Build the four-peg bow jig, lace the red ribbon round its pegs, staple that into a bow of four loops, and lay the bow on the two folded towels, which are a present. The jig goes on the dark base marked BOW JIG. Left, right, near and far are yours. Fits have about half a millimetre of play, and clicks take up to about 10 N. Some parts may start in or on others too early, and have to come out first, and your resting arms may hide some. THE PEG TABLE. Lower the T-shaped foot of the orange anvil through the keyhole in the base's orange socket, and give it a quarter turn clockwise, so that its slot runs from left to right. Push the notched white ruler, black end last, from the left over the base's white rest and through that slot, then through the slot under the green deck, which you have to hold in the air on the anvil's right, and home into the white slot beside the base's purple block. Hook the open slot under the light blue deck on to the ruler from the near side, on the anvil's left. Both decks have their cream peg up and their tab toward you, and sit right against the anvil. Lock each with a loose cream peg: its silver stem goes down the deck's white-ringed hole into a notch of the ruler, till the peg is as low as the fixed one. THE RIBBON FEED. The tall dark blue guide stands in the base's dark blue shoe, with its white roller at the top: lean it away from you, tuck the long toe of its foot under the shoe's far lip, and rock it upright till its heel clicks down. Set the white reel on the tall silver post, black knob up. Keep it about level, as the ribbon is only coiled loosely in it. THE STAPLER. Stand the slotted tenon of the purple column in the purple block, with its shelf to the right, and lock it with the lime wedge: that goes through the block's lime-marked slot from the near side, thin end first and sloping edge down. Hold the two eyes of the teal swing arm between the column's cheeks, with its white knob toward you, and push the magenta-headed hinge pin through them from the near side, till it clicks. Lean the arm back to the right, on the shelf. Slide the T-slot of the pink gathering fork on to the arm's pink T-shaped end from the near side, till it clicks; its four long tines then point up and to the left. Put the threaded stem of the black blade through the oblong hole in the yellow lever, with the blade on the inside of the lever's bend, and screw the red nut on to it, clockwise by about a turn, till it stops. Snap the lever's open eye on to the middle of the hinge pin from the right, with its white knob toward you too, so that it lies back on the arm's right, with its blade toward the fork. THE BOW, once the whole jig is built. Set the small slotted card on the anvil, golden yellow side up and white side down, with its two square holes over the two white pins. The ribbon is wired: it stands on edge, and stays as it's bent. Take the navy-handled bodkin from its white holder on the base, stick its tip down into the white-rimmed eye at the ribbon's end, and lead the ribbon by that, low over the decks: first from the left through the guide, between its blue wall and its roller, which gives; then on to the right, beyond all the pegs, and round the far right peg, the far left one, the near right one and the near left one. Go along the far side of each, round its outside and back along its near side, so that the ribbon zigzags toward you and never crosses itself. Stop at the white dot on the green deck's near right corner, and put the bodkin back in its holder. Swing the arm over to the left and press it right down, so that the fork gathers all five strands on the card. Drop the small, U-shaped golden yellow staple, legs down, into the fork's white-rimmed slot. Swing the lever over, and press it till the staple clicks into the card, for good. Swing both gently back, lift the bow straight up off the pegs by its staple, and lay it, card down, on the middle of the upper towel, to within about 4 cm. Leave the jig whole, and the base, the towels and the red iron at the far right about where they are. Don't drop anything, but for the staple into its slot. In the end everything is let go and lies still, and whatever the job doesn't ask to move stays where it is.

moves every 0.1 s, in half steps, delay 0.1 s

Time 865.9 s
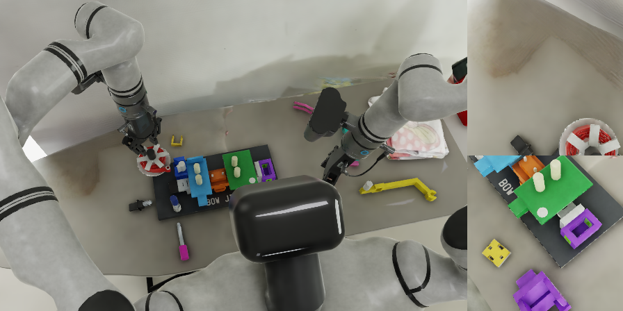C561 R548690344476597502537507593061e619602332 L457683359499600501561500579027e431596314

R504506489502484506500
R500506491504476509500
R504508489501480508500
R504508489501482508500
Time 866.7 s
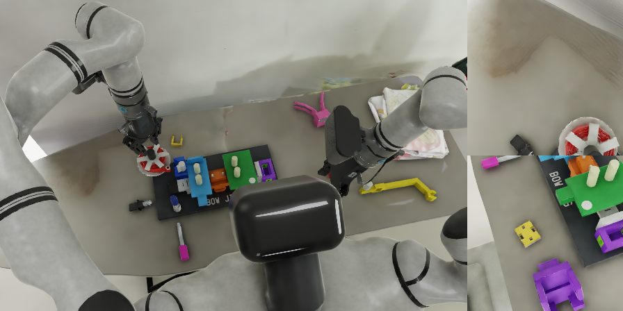C561 R550693340466594498507505600062e627606324 L458683359499600501561500579027e431596314

R501504493502484506500
R500506491501484506500
R499504494501484508500
R499502494501490506500
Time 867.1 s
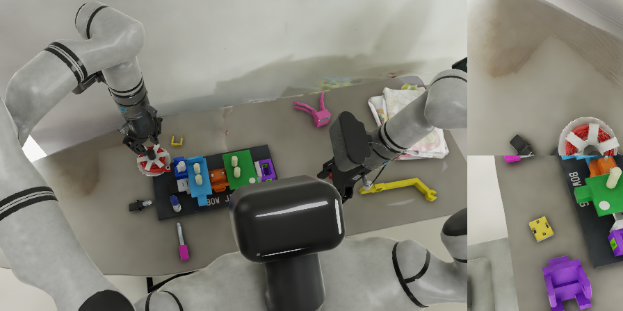C561 R550694339463593495494503600062e628608322 L458683359499600501561500579027e431596314

R499504494502490504500
R499504494502486506500
R501504493501484508500
R500504491501484508500
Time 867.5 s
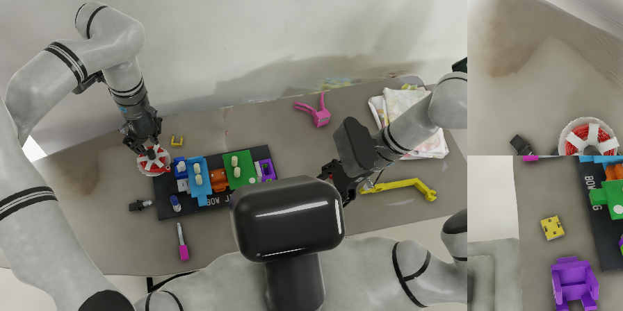C561 R550695337460591492483501599062e630609320 L458683359499600501561500579027e431596314

R499504494500490504500
R498502496
hold
hold
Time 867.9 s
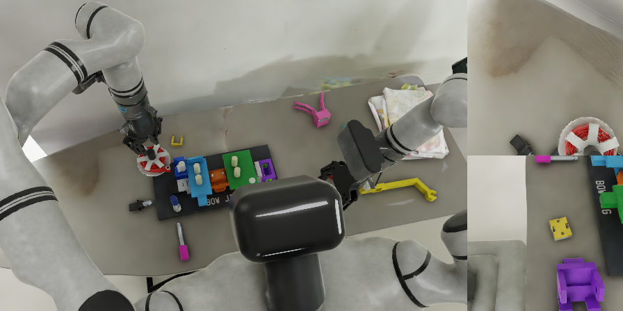C561 R551695337458590490478500598062e630611318 L458683359499600501561500579027e431596314

hold
R494510496
R489522496
R485526496
R486524497
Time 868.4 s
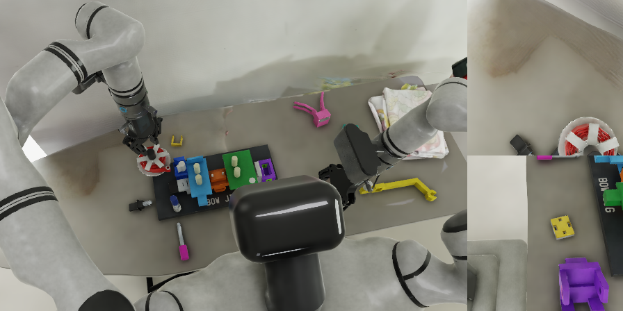C561 R550698336458590490478501597062e630613319 L458683359499600501561500579027e431596314

R486524497
R486524497
R487522499
R488518498
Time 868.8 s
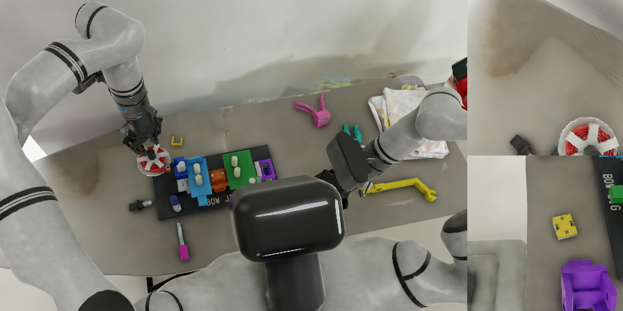C561 R547703335458590490477501597062e628617321 L458683359499600501561500579027e431596314

R491514500
R491514500
R491514500
R491512500
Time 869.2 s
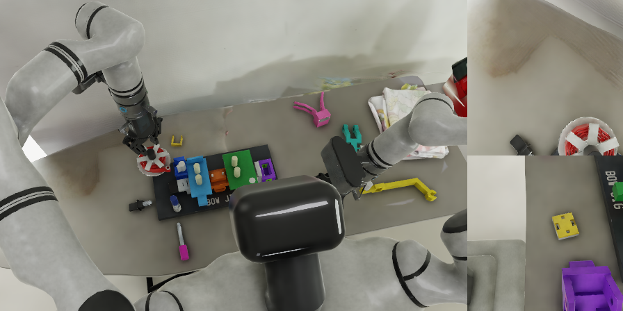C561 R546706335458590490477501597062e628620322 L458683359499600501561500579027e431596314

R492512501
R494510501
R493510499
R496508500
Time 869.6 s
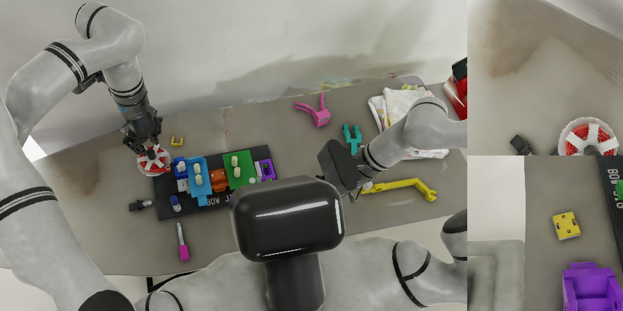C561 R544709335458590490477501597062e627622322 L458683359499600501561500579027e431596314

R496506500
R496508500
R496510500
R494508501
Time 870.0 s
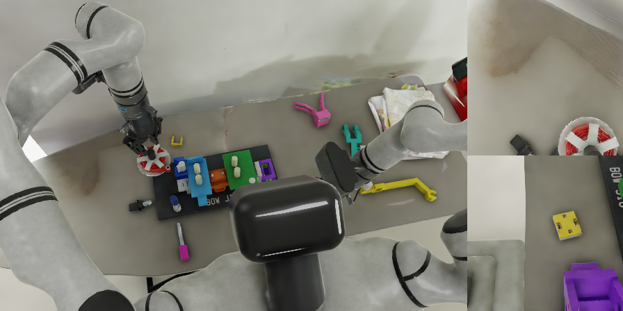C561 R544710335458590490477500597062e626623323 L458683359499600501561500579027e431596314

R494508501
R494508501
R496508500
R496508500
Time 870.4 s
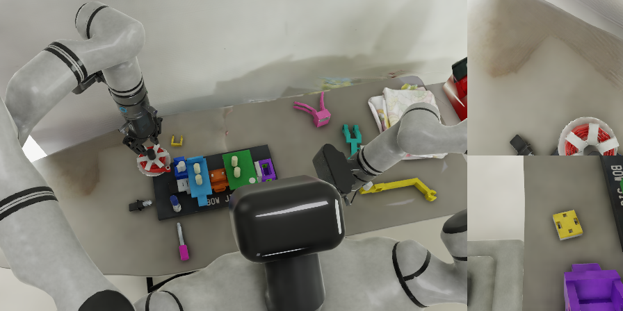C561 R543712335458590490477500597062e625625323 L458683359499600501561500579027e431596314

R494510501
R496506500
hold
hold
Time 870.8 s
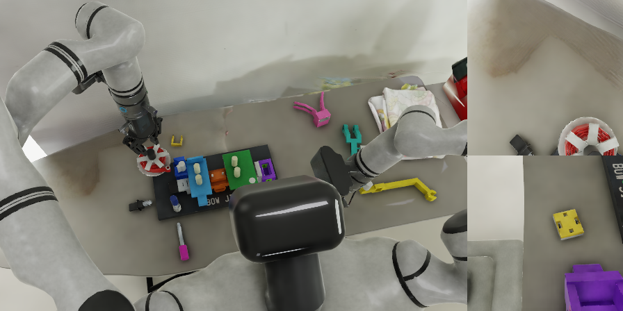C561 R542713334458590490477501597062e625626323 L458683359499600501561500579027e431596314

R498500501502500499460
R498500501502500499460
R500500500500500500460
R500500500500500500460
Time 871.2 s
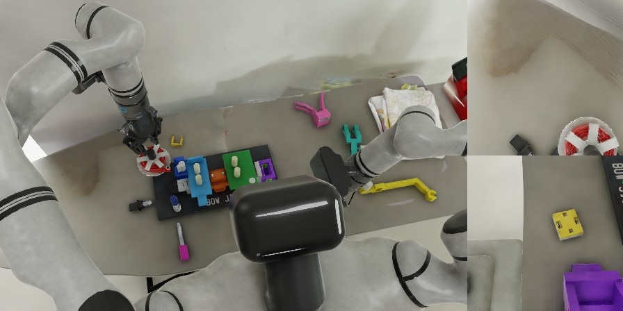C561 R542713334459590490477500597052e625626323 L458683359499600501561500579027e431596314

R500500500500500500460
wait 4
R500488500
R498476501
R500470504
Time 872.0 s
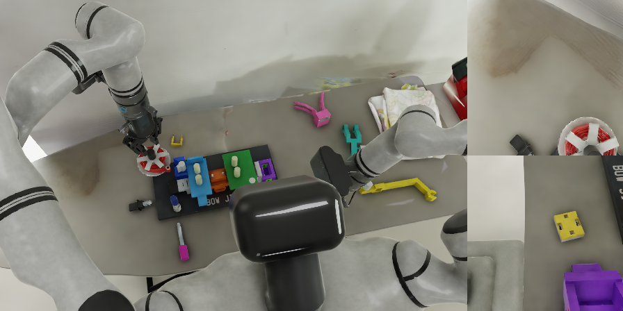C561 R542712334458590490478500597052e625625323 L458683359499600501561500579027e431596314

R502470504
R503474503
R500476509503500492490
R497476514504500485490
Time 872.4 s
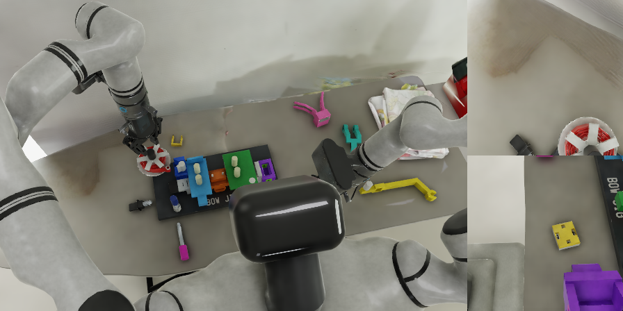C561 R542706335459591490478501598052e624621325 L458683359499600501561500579027e431596314

R491474519506498484490
R492476517504498485490
R493480514503496488490
R494482516504498485490
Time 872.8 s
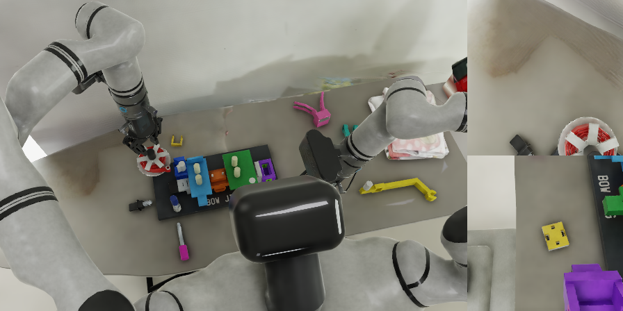C561 R541702337468594493479500598052e619617332 L458683359499600501561500579027e431596314

R493484518505500481490
R487480521506498480490
R488482518505498482490
R488484518504496483490
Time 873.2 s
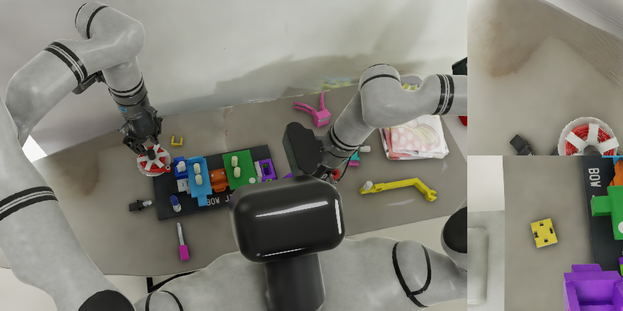C561 R539698342481598496479500598052e607612341 L458683359499600501561500579027e431596314

R491484519505498481490
R487482521506498478490
R489486516504498483490
R489486516504498483490
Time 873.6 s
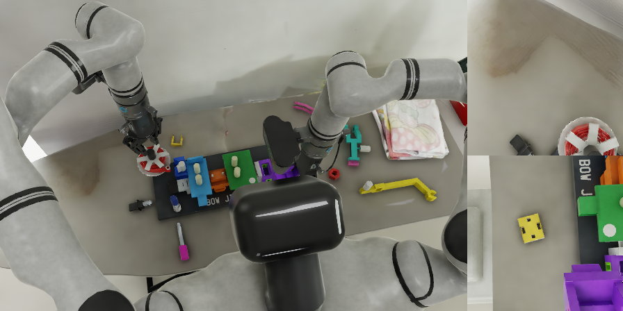C561 R537695346494600499478500598052e594608346 L458683359499600501561500579027e431596314

R493486518504500479490
R487484521506498478490
R490488513504498483490
R490488513504498485490
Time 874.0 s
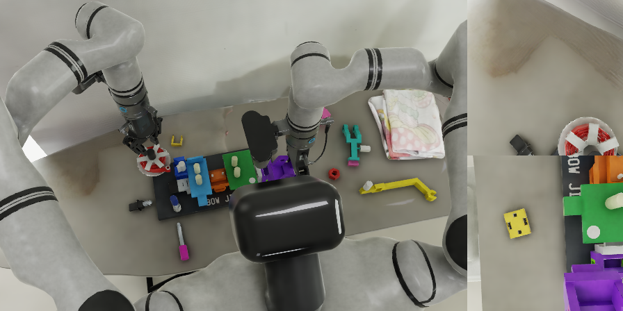C561 R535693350508600502478500598052e581605349 L458683359499600501561500579027e431596314

R492488517503498481490
R490488517505498481490
R490490513504498483490
R494494507502498490490
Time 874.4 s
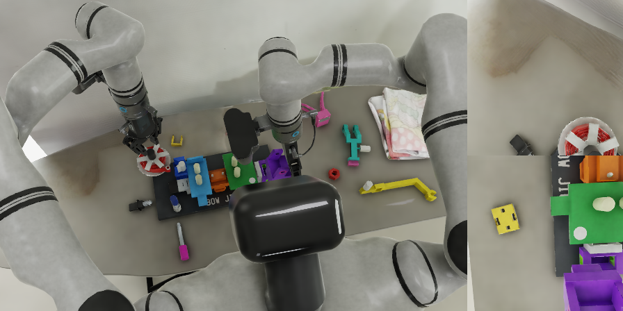C561 R534690353520598505478500598052e569604348 L458683359499600501561500579027e431596314

R496496506502500490490
R498496512503500486490
R494494511503498486490
R493494509503500488490
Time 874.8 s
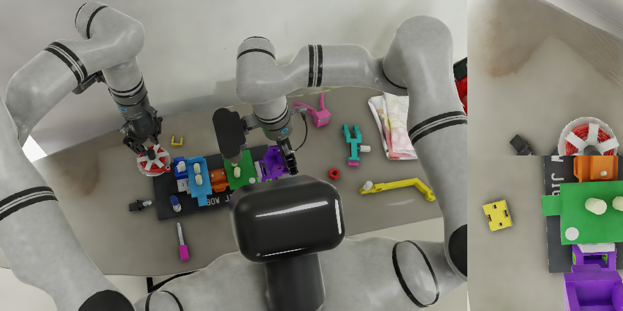C561 R533689355528596506478500598052e561603347 L458683359499600501561500579027e431596314

R495496509502500490490
R497496508502498490490
R499496507502498490490
R498500505501500493490
